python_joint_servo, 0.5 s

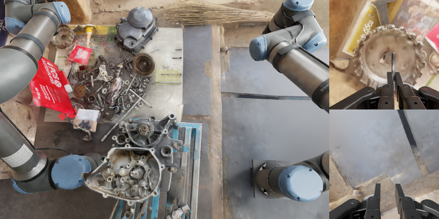R joints -70 -105 -106 -60 90 -224, 559 -335 122, 0 0 -100, -89 45 0, 22. L joints 99 -59 88 -124 -89 -293, 652 651 89, 8 3 -100, -85 -52 -8, 5. Camera 44 44 989, 25 4 -97, 5 -100 -3
right.servo_j([-1.220, -1.827, -1.843, -1.044, 1.569, -3.912])
right.gripper.move(0.022)
left.servo_j([1.734, -1.024, 1.536, -2.169, -1.549, -5.109])
left.gripper.move(0.005)

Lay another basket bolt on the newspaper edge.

left.servo_j([1.554, -1.109, 1.557, -2.094, -1.558, -4.901])
left.gripper.move(0.000)
